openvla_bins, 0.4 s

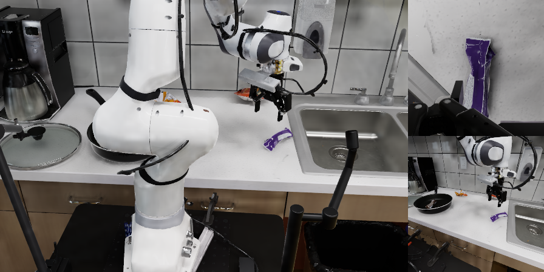R 214 -66 1363, 0 85 53, -74 -36 57, 87. Camera 950, 1 -85 -52

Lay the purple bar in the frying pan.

141 149 141 127 132 132 254
